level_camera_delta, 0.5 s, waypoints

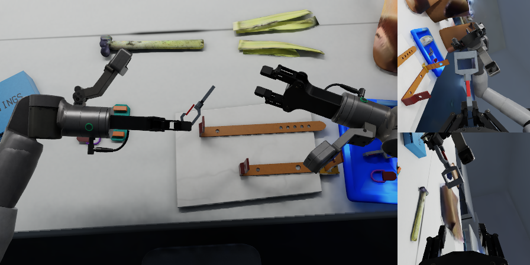R 122 578 267, -92 6 40, 4 -97 24, 52. L -21 598 188, 100 7 -3, 6 -95 -30, 7. Camera 850, 0 96 28, 100 0 0

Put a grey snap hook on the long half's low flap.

R486498495523483497499 L522486510492501492493
